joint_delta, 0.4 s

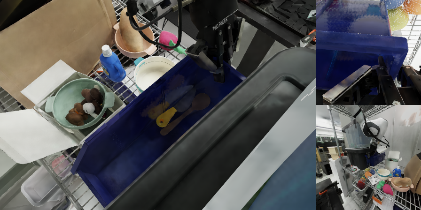R joints 9 36 -10 -95 45 125 -124, 687 100 195, 4 49 -87, -99 -7 -9, 15. Camera 938 208 546, -28 -35 -89, -76 65 -1

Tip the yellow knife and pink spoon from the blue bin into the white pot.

R505366504293525560430485
